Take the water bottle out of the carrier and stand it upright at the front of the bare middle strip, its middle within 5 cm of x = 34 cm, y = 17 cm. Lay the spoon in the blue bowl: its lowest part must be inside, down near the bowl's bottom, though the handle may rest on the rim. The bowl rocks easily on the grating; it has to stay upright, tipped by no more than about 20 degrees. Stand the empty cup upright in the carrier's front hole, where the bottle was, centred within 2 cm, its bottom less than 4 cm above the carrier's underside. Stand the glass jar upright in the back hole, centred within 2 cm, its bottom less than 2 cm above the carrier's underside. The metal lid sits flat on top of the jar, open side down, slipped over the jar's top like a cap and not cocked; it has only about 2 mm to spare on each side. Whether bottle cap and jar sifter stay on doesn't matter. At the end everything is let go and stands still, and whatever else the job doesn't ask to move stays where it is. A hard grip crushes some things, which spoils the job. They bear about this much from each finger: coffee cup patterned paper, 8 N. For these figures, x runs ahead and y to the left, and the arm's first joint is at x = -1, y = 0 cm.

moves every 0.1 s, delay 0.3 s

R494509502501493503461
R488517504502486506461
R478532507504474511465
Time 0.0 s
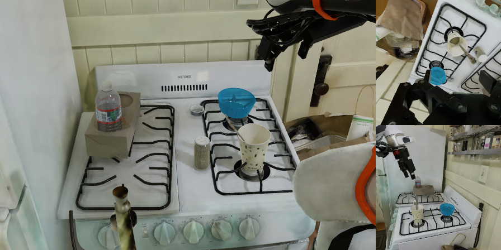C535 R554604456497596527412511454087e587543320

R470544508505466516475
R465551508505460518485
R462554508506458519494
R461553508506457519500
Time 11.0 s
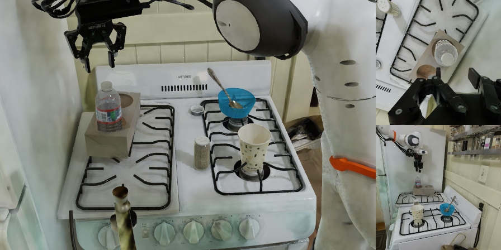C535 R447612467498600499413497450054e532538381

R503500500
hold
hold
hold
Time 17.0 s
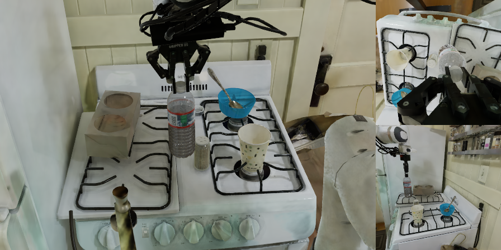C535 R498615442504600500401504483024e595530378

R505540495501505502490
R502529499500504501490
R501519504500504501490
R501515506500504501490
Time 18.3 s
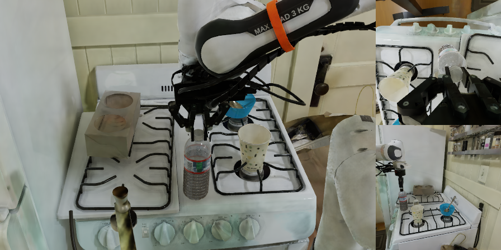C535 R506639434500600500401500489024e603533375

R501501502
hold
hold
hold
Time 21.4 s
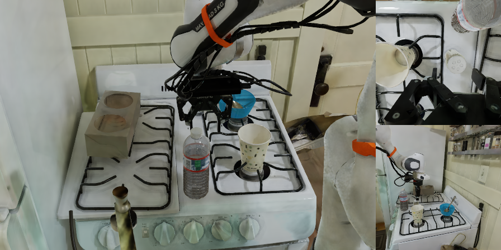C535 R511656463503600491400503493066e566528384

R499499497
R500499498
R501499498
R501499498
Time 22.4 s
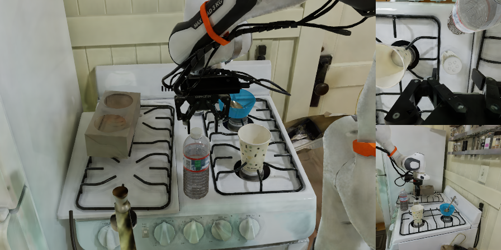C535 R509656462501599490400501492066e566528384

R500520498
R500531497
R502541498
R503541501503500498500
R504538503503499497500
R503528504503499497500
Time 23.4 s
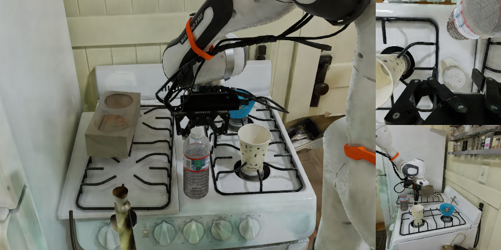C535 R508666459500599487400499492066e555530384

R501507506
R502507504
R503506502
R503504501
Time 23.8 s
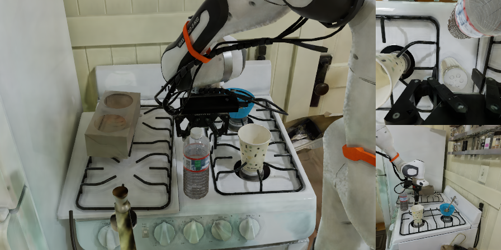C535 R508668460500599488400499492066e553530384

R502502500
hold
hold
hold
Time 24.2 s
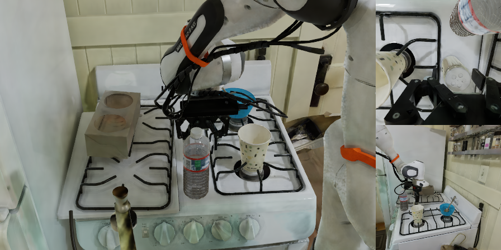C535 R509669461502599489400501492066e551531384

R499498499
R499498499
R499498499
R499498499
R499498499
R499498499
R499499499500500501460
R499499499500500501460
R499499499500500501460
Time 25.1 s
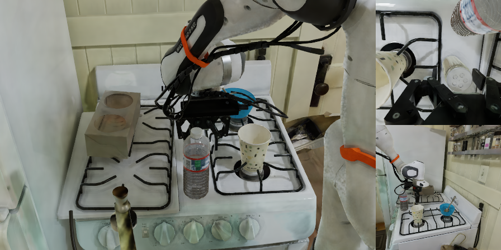C535 R509670461502599490400501492066e551531384

R500500499500500500460
R501501499500500500460
R501501500500500500460
R501485500500500500460
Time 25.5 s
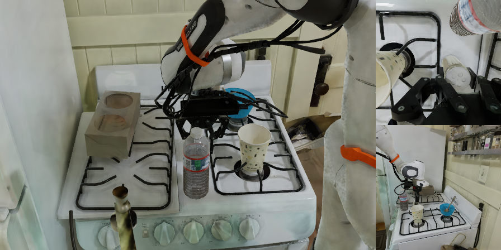C535 R509669461501599490400500492044e552531384

R501470500
R494445503
R488425506499503500490
R475413514499506501490
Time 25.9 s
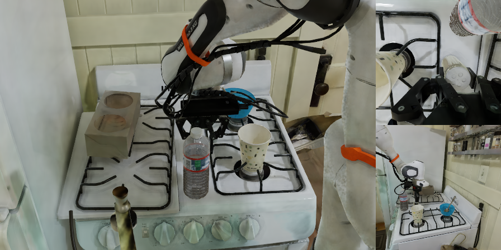C535 R509669461501599490400500491044e554530384

R466410521499508500490
R453422529499508498490
R444436537500508495490
R432461543500508493490
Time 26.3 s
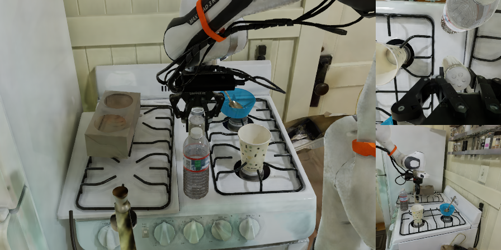C535 R505654463499599490400498491044e565528384

R423482549501507491490
R417502554501505490490
R414515557501503489490
R418520556500502489490
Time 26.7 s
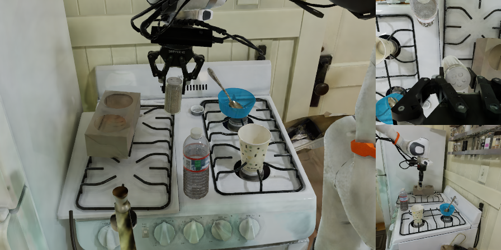C535 R488628472491599488400491500044e560530384

R422520553500501490490
R437517542499500492490
R451513531499501493490
R468510517498501494490
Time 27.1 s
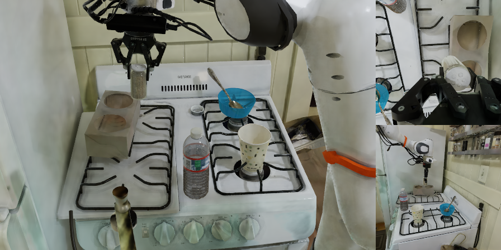C535 R467627483493599490400493505044e535539389

R480506507498501495490
R487505500498501496490
R490504496498501496490
R491505493498502496490
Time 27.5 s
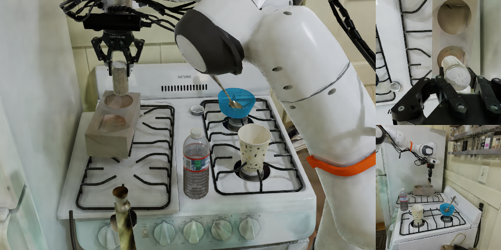C535 R453630495496599491400497505044e520554400

R491507492498502496490
R492508494499501497490
R494506497
R498503500
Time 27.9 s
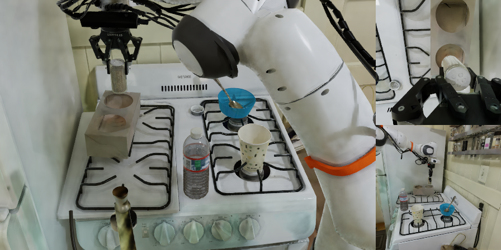C535 R451630496498599490400498505044e519556402

hold
R501497500
R502496500
R502497500
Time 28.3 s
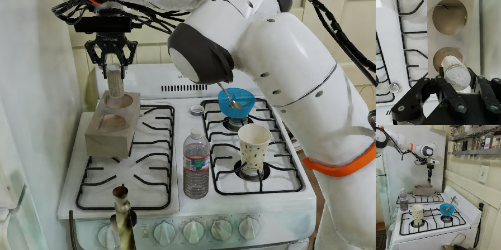C535 R449632495500599489400501506044e517559402

R502498499
R502499498
R501499498
R501499498
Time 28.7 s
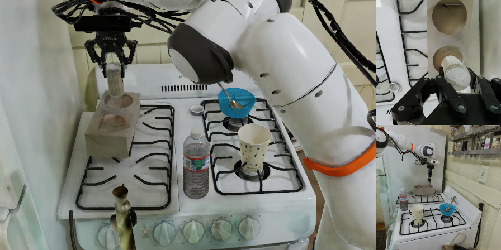C535 R449632495500599490400501506044e517559403

R501499498
R501499498
R501511497
R502523497
R502537498
R500548499
R498551500
R497552501
R497542502502497501490
R497533503502497501490
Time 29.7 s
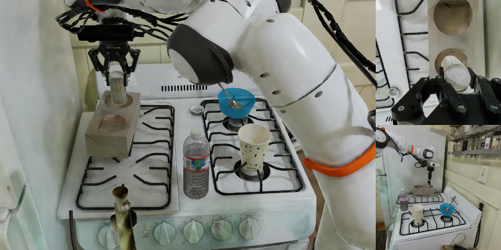C535 R451640494500599488400501508044e517559402

R497524504502497501490
R496519504502498501490
R496514504502498501490
R496511504502498501490
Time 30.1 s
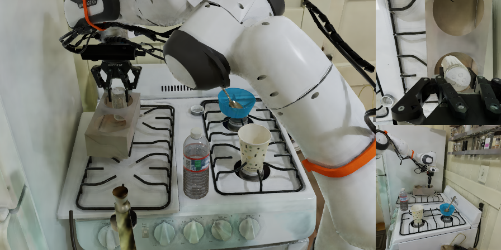C535 R451651494500599487400501508044e515561402

R496509505502498501490
R496508505502498501490
R497507504
R499506503
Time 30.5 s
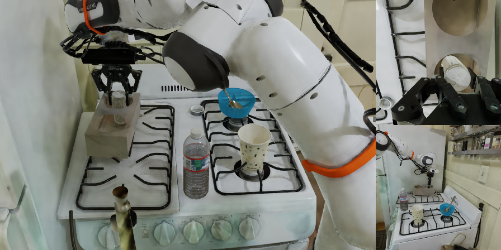C535 R451653494500599487400501508044e514562402

R500503502
R500503502
R500503501
R500503501
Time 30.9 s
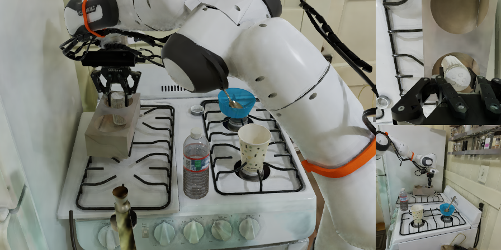C535 R450654494500599489400500506044e514562402

R500502501
R500502501
R500502501
R500502501
R500502501
R500502501
R500502501
R500502501500500500514
R500502501500500500508
R500502501500500500508
hold
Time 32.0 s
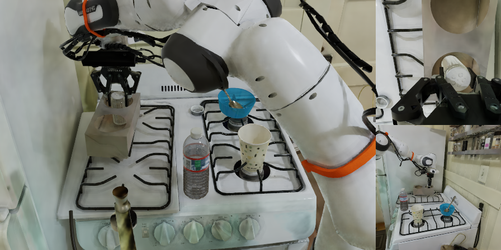C535 R450655495500599489400500506044e514562402

R500489499
R500479498
R500468498
R501459498
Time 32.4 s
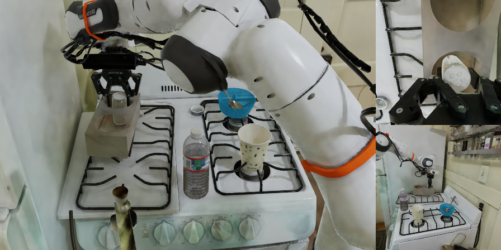C535 R450657495500599489400500506051e514563403

R514449502503501499512
R526444508507501497512
R552457518515503495509
R571473525521505494500
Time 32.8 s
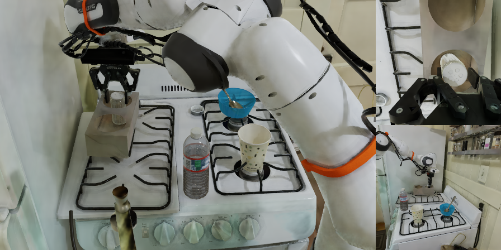C535 R449652496498600490400498506053e515562403

R583498526525506494500
R587517522526506495500
R583535517525506496500
R578546514523506496500
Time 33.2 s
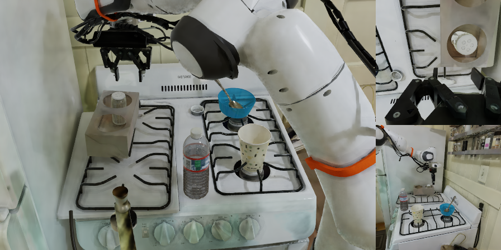C535 R457641505500600504400499507064e519555400

R571554513521505497500
R565557515521505497500
R556552517519504496500
R549548519518504496500
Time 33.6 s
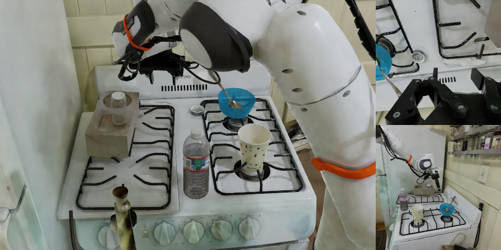C535 R483652518505594533401501513064e522549394

R534536517514503498500
R523526515510503499500
R510513510506502500500
R501502507503502501500
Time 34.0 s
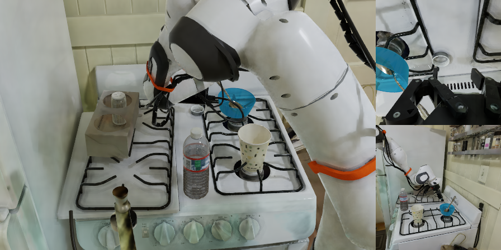C535 R501668523509586550401501516064e518554395

R496496504
R494493503
R494493503
R494493503
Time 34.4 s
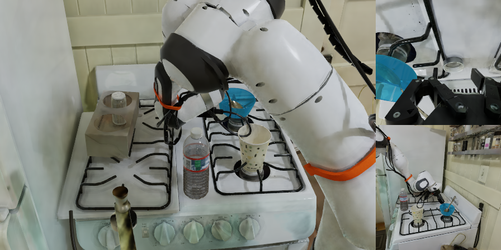C535 R507675525512582556402503517064e514560398

R495494502
R497496501
R499497499
R501498498
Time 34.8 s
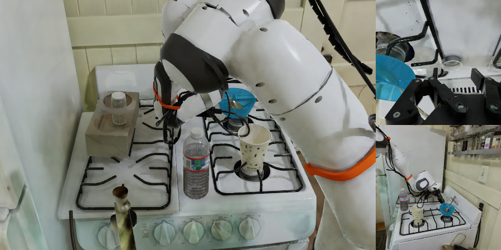C535 R506674526511582556402502518064e514560398

R501499498
R502499498
R501499498
R501499498
R501500498
R501500498
R501500498
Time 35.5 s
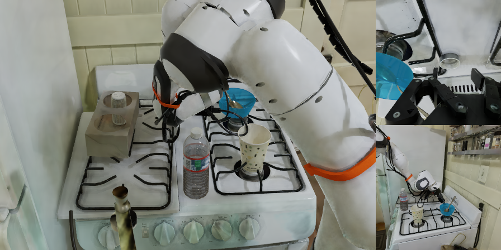C535 R505673526511582557402500518064e514559398

hold
hold
R501506503
R501512507
